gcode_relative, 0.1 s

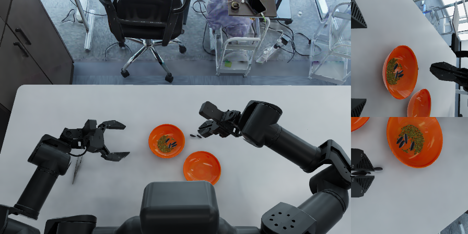R 436 -118 73, 20 43 -88, 92 -40 1, 7. L 401 175 63, 17 -85 -50, -98 -19 0, 108. Camera 11 3 1150, 41 -1 -91, -2 -100 0

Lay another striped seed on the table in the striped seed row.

T1 G91 G1 X0.1 Y-5.5 Z-12.1 A-0.3 B0.4 C-2.0 S1.5
